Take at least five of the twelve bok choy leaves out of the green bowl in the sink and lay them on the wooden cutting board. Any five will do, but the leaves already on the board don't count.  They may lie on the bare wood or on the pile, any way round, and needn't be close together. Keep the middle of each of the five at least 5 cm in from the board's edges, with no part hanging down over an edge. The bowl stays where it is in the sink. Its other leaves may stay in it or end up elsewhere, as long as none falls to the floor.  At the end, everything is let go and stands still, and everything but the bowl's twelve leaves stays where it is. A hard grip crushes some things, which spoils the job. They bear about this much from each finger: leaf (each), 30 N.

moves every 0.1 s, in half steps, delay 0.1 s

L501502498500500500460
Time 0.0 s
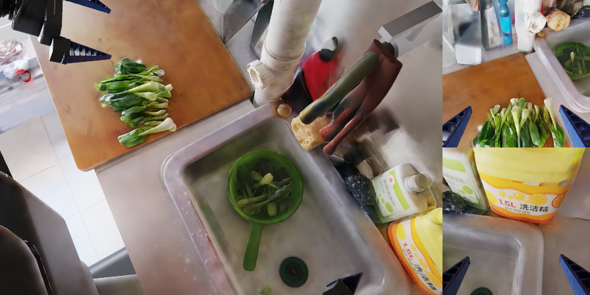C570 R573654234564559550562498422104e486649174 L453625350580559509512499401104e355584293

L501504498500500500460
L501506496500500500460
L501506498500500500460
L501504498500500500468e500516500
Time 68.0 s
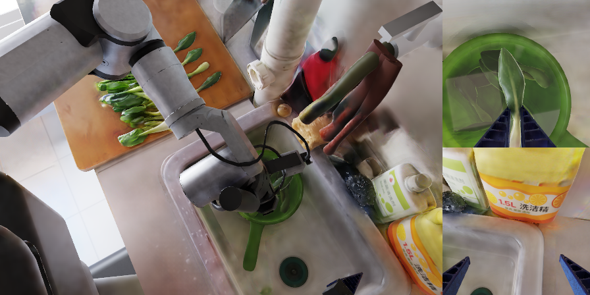C570 R573654234564559550562498422103e486649174 L531691288542590510534494406013e464602328

L500488500
L502496500
hold
hold
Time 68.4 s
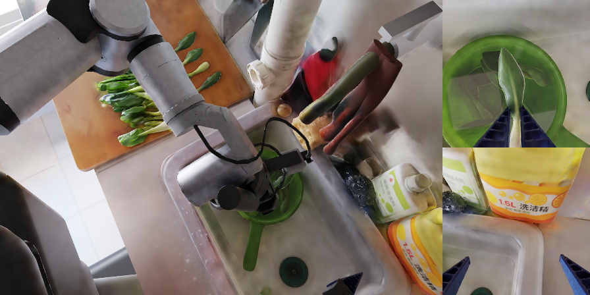C570 R573654234564559550562498422103e486649174 L531688288542590510534494406013e463600329

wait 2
L496492509498496500500e493494506
L478478528493490506500e475484523
L456456553488484511500e449468544
L436436566486482512500e425456554
L424418565485482512500e409444556
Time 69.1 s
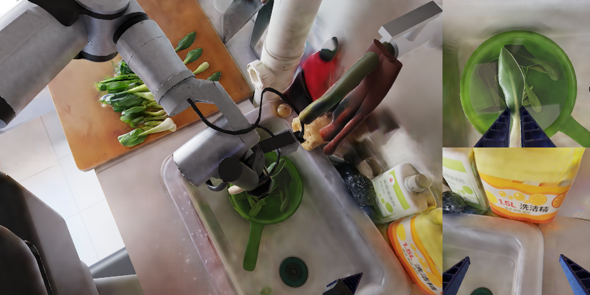C570 R573654234564559550562498422103e486649174 L524682296536593508542491410013e456595335

L414410557485486512500e401436548
L413408547486488508500e400434536
L418420534489492507500e407440524
L433438521495496505500e431454512
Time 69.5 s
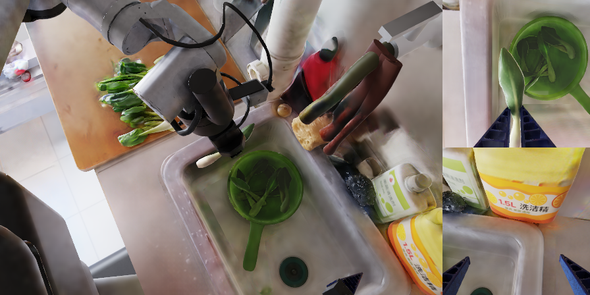C570 R573654234564559550562498422103e486649174 L506663308528596500553485416013e437583344

L457462511e458472505
L482486503e482488501
L496500499
hold
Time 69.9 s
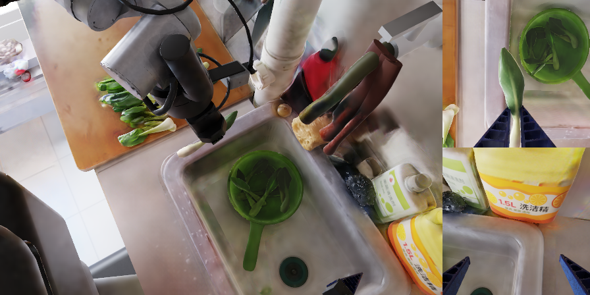C570 R573654234564559550562498422103e486649174 L499656310526596500554485417013e428577345

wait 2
L500504506498500500500e498502500
L506512530496496501500e490504501
L509524566496490501500e478508502
L507536601496484499500e468512502
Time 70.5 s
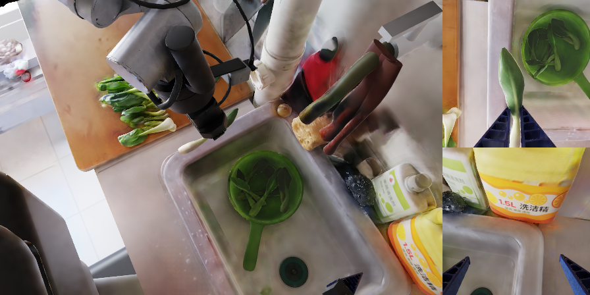C570 R573654234564559550562498422103e486649174 L500658314526597498555484418013e427577345

L498546635498480499500e461514502
L479552667502478500500e457512501
L454552690508476500500e456508499
L429548704515476500500e454504497
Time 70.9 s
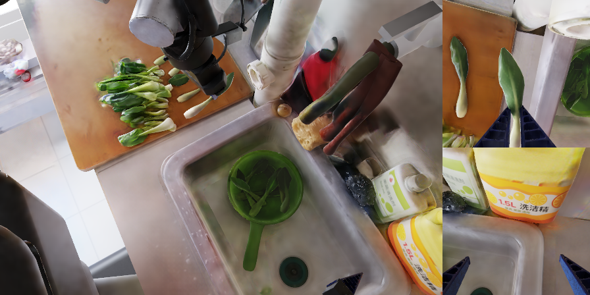C570 R573654234564559550562498422103e486649174 L499667343528596502564483425013e419580345

L405540702519478501500e457502494
L392528689522480505500e462498495
L391516660520484507500e470496495
L407506621518488506500e478496495
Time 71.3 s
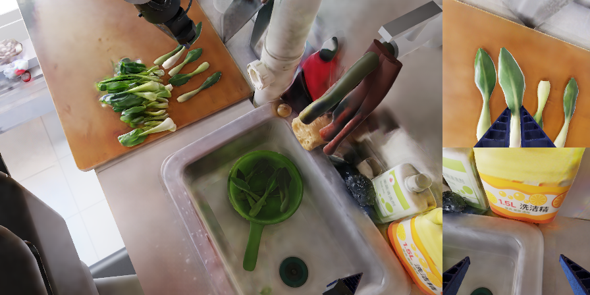C570 R573654234564559550562498422103e486649174 L480674383525595518573494432013e411580345

L440502573511492503500e485496498
L476500527e496498499
L493500506
L496502501
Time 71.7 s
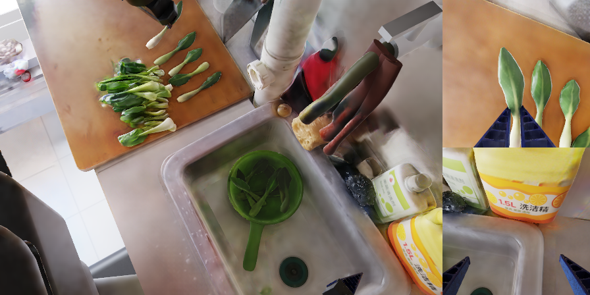C570 R573654234564559550562498422103e486649174 L470674396523594526576500435013e408579344

L496502501
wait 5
L500512500
L500524500
L499528496
L500528498
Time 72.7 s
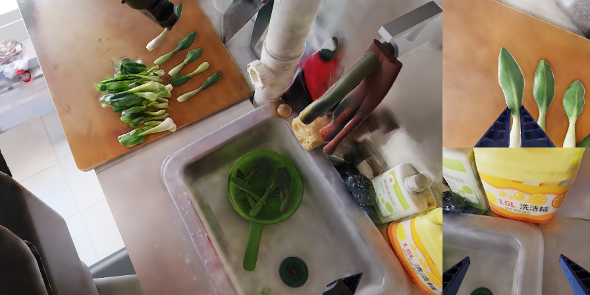C570 R573654234564559550562498422103e486649174 L470677396522594526576500435013e409581344

L502530501
L502520500
L502516501
L503520503
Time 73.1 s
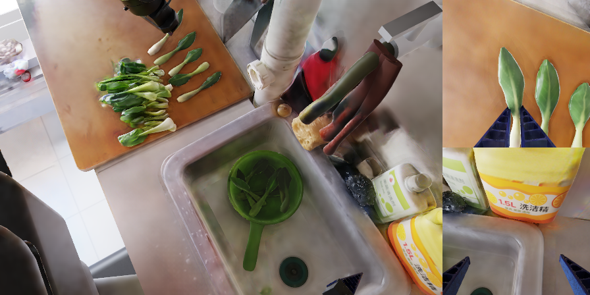C570 R573654234564559550562498422103e486649174 L470682396522594526576500435013e410584344

L502514500500500500514
L502504500500500500513
L502500500500502500508
hold
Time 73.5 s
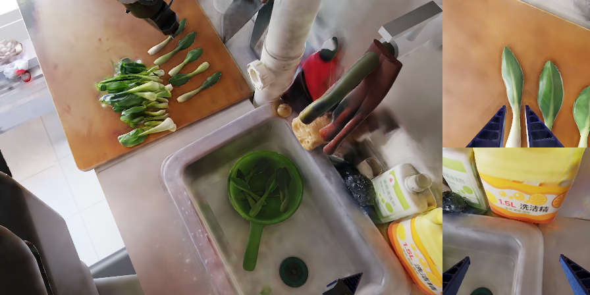C570 R573654234564559550562498422103e486649174 L470684397522594526576500435024e411586344

hold
hold
L501488498
L501476498
L502476501
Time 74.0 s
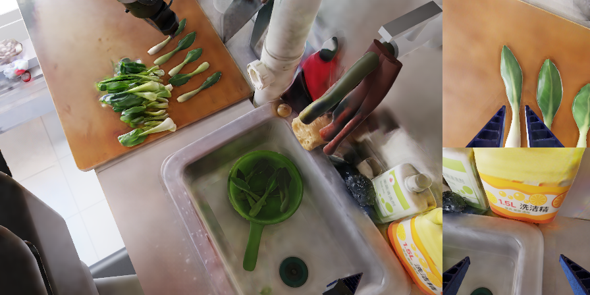C570 R573654234564559550562498422103e486649174 L470683396522594526576500435025e410585344

L504476499498500499500
L503470497
L502466500497500497500
L503474497
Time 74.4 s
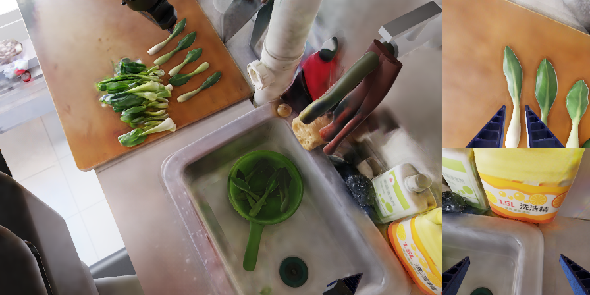C570 R573654234564559550562498422103e486649174 L470678396523594524576498435025e409582344

L500476498495500497509
L500474492493500496509
L497470497492500494505
L496472493490500494500
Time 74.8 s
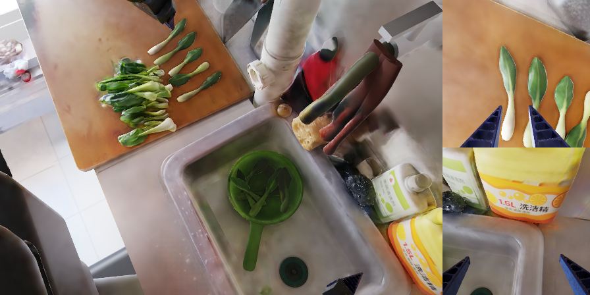C570 R573654234564559550562498422103e486649174 L470673394526595519576493435033e408579344

L495472495491500496508
L497472495490500494508
L497470495490500494505
L495472495491500496500
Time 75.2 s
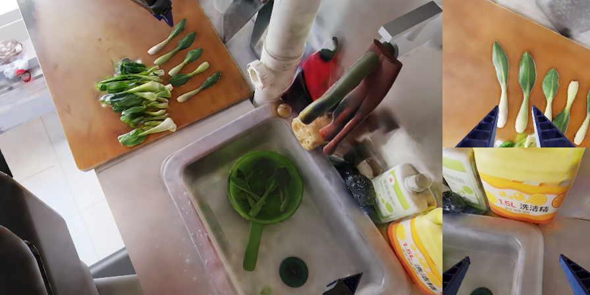C570 R573654234564559550562498422103e486649174 L470667392530595512575484436041e407576343

L497472495492500494500
L495474495492498494500
L496486499
L498496500
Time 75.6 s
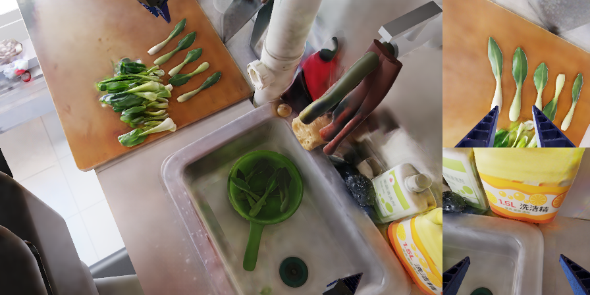C570 R573654234564559550562498422103e486649174 L469662391533594506575477438041e405574343

hold
hold
hold
hold
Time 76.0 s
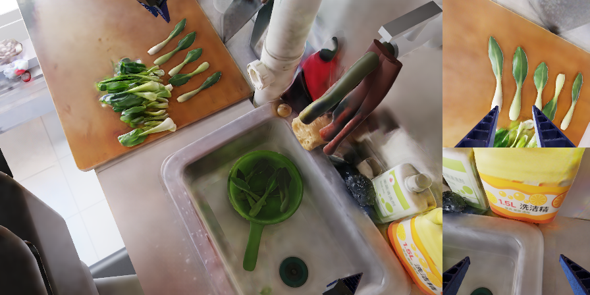C570 R573654234564559550562498422103e486649174 L469662391533594506575477438041e405574343

hold
hold
hold
hold
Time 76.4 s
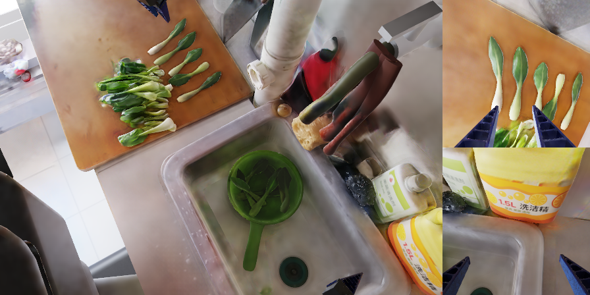C570 R573654234564559550562498422103e486649174 L469662391533594506575477438041e405574343

hold
hold
hold
hold
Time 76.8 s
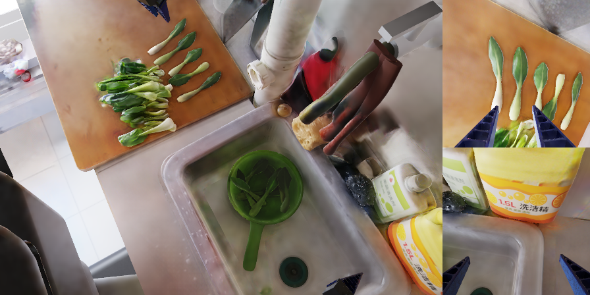C570 R573654234564559550562498422103e486649174 L469662391533594506575477438041e405574343

hold
hold
hold
hold
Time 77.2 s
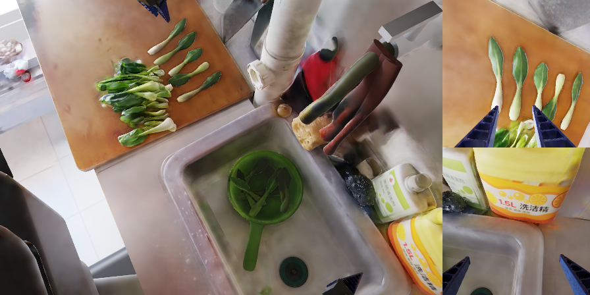C570 R573654234564559550562498422103e486649174 L469662391533594506575477438041e405574343

done
